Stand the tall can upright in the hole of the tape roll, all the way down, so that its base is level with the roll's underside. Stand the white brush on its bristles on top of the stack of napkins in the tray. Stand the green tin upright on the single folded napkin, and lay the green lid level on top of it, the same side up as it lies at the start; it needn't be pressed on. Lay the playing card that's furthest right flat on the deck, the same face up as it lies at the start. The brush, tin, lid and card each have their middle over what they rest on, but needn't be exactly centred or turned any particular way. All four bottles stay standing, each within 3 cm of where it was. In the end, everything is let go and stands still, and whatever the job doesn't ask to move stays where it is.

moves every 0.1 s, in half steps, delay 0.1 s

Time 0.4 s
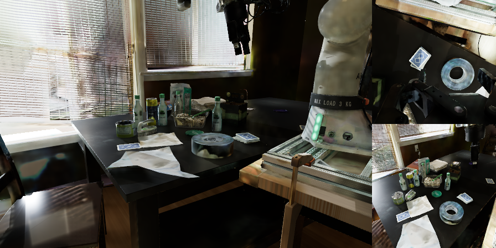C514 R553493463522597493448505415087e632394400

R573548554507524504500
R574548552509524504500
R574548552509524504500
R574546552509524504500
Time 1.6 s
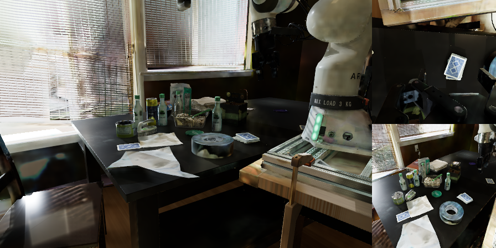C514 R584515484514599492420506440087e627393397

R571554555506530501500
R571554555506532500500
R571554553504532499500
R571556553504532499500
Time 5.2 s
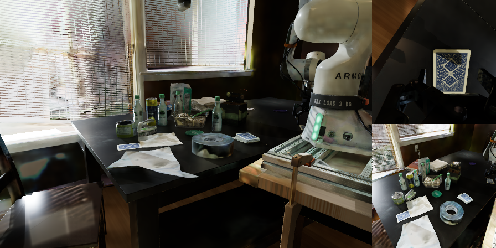C514 R654573533501600498406501533087e620414481

R508512518
R506506518
R504504516
R502502515
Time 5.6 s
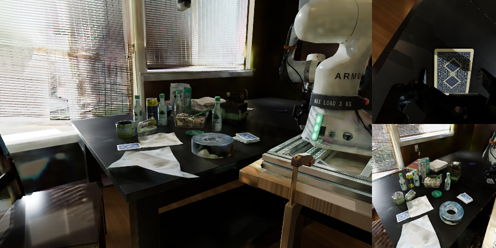C514 R655575534501600498406501534087e620416482

R503502513
R503502511
R504502507
R503502505
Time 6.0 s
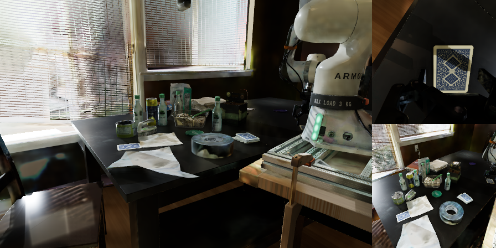C514 R655575535500600499406501534087e621416482

hold
hold
hold
hold
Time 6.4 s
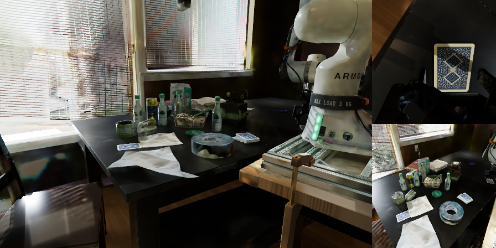C514 R656575536500600500406500534087e621416482

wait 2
R497500497500500500489
R497506497500500500489
R495514497500500500491
R495516497
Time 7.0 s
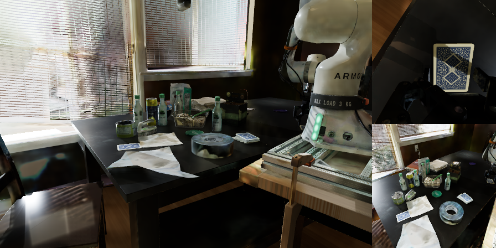C514 R655576536500600500406500534076e621417482

R497514497
R500512498
R500510498
R500512498
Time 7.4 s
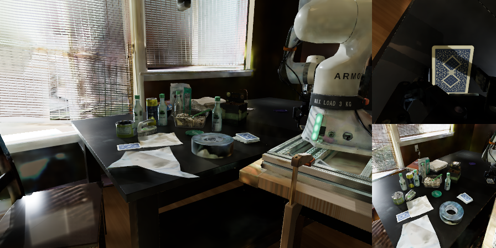C514 R655577536500600500406500534076e621417483

R500510498
R500506498
R500504498500502500490
R500504498500502500490
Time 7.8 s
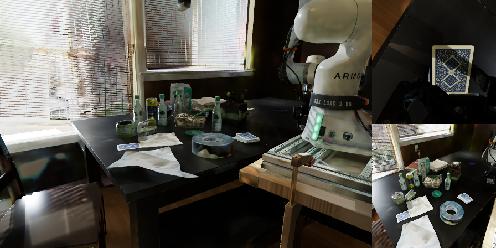C514 R655577536500600500406500534075e621417483

R500500498500500500493
R496498493
R496498493498500501460
R496502493498500501460
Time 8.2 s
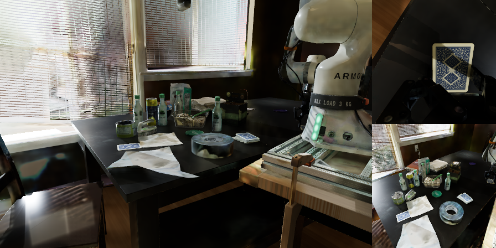C514 R655576536500600501406500534066e622417483

R496502493498500501460
R494504492498500501460
R494504492498500501460
R494504492498500501460
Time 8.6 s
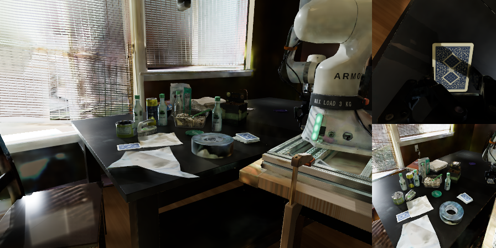C514 R656576536500600501406500534062e621417482

R494504492
R494504492
R494504492
R494504492
R494504492
R494504492
R494504492
R494504492
R500500500500500500490
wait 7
R491476496
R482450489
R460438478500492500490
R440430460498486500490
R422440441498482501490
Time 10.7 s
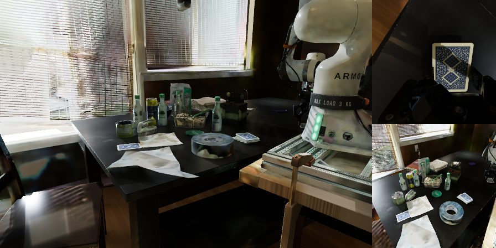C514 R654573537500600502406500533062e620415481

R415450429496482501490
R414462423496480499490
R416470425499480498490
R415474427499478498490
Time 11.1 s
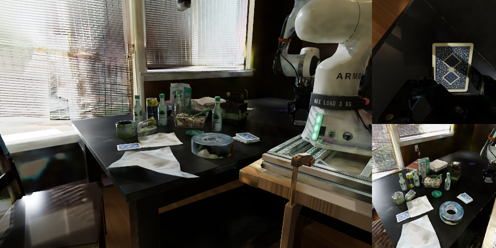C514 R642568531499600501403499525062e615408475

R415476429499478498490
R416474431500478500490
R416474431500480500490
R416474431500480500490
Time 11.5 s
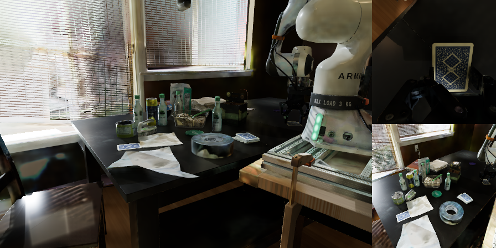C514 R630567523500600501401500515062e611405471

R418472432500480498490
R416472433500482498490
R416472433500482498490
R416474433500484500490
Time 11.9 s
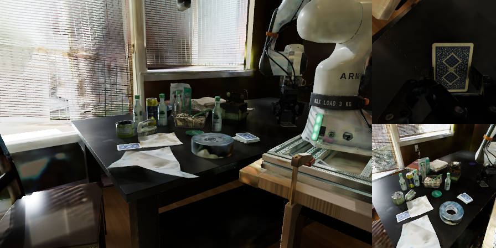C514 R618566516500600501400500505062e606402467

R416474433500486500490
R418474434502486500490
R419474436502486500490
R418476434502486500490
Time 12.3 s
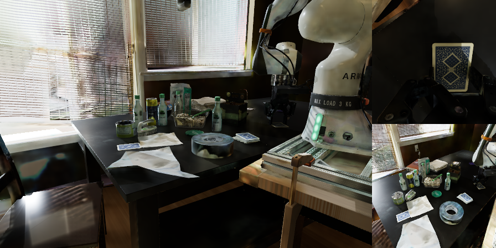C514 R605564509500600500400500496062e602399463

R420478434500486500490
R420480434500484498490
R419480436500484498490
R419482436502484500490
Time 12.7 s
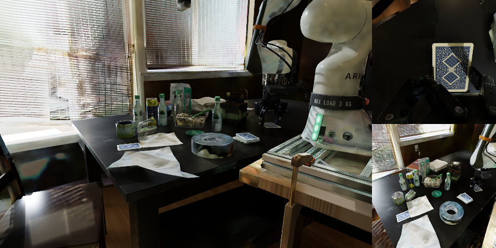C514 R593563502500600500401500487062e597398458

R423484435502482500490
R427486436502484500490
R429488437500486500490
R448488452500492500490
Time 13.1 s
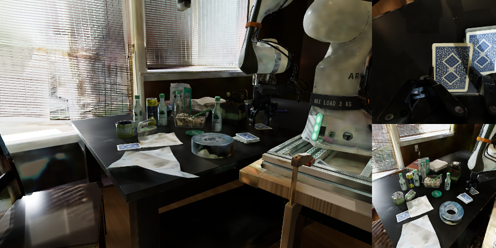C514 R580563494499600500403500477062e592397455

R454494455500492500490
R461498459502492499490
R463502460502492499490
R472504464
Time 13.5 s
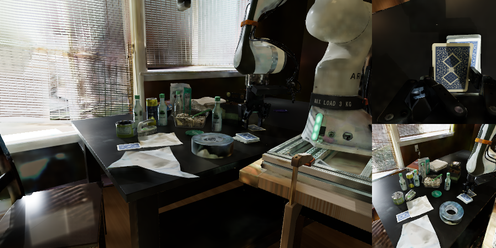C514 R572563490499600501404499471062e589397453

R481512470
R489520477500500498490
R495524480
R497524481498500500490
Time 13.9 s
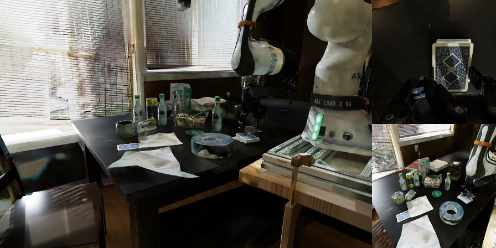C514 R568564487499600502405500468062e586398453

R498522485
R498522491
R499522496
R499522498
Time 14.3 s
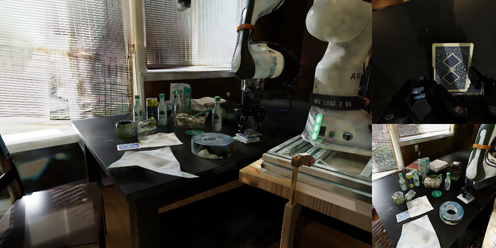C514 R568567485499600501405500468062e585400456

R499518496
R499512496
R499506496
R499504498
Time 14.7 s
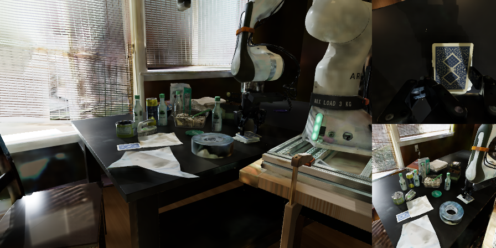C514 R568569485500600501405500468062e584402459

hold
hold
R499502496
hold
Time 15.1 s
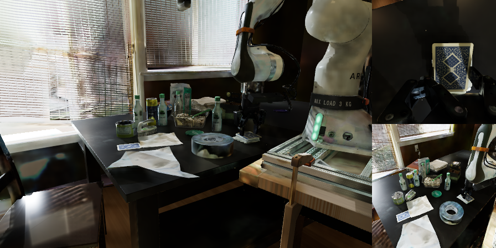C514 R567569485499600501405500468062e584402459

hold
hold
hold
hold
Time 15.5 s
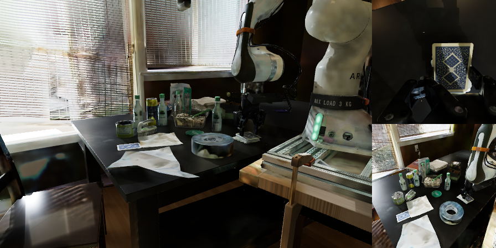C514 R567570485499600501405500469062e584402460

hold
R502498500500500500526
R502498500500500498526
R502498500500500498526
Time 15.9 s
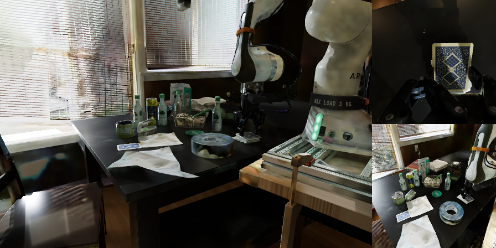C514 R567570485499600501405500469065e584402460

R502498499500500500519
R502498499500500500510
hold
hold
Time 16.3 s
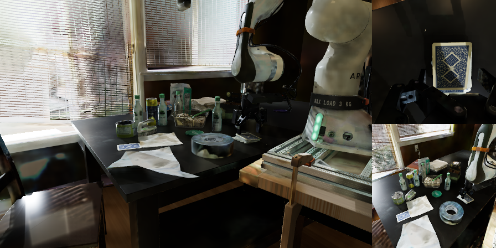C514 R567570485499600501405500469087e584402459

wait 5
R498470501500496500500
R494442500502492500500
R477432502502482500500
R457430499500474502500
R432442499500466502500
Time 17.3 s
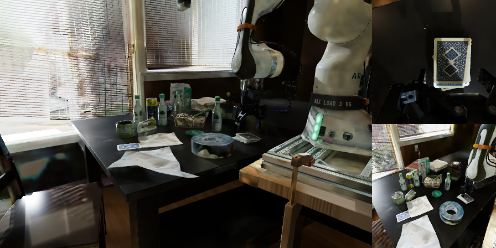C514 R566565486500600503406501466087e584399453

R417456502498464501500
R410470506498468501500
R402480512496474501500
R399486518496478499500
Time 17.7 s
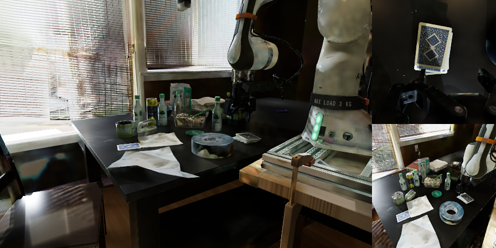C514 R555558486498600504413500450087e585395444

R398490520496480499500
R398494522497482497500
R400498522497484497500
R400502522497486495500
